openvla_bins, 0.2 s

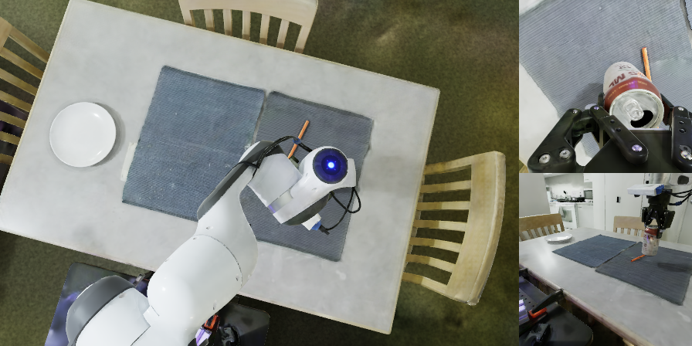R 119 23 1119, -4 12 99, -73 -68 5, 65. Camera 1253, 1 -15 -99

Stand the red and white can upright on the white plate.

128 127 128 128 128 129 186
